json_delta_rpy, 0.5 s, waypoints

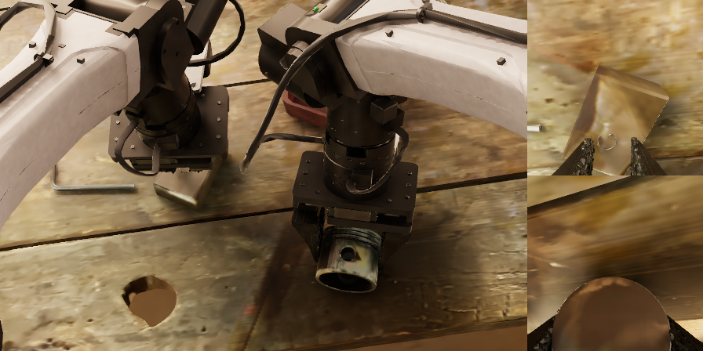R 264 -61 27, -41 15 -90, -34 -94 0, 55. L 384 73 46, 9 -1 -100, -19 -98 0, 25. Camera -2 6 761, 44 0 -90, -17 -98 -8

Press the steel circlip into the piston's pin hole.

{"right": {"rotation": {"roll": -0.5, "pitch": -0.3, "yaw": 0.5}, "grip": 0.15}, "left": {"position": {"x": 2.0, "y": -0.3, "z": -12.0}, "rotation": {"roll": 0.0, "pitch": 0.2, "yaw": 0.7}, "grip": 0.25}}
